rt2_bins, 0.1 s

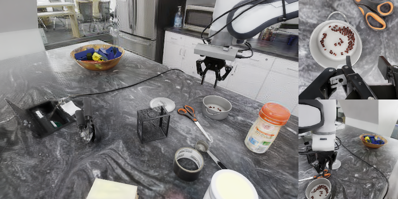R 493 -81 134, -3 0 -100, 100 -1 -3, 49. Camera 385 581 473, 42 -70 -58, -84 -54 4

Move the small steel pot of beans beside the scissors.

0 128 128 128 128 128 128 115
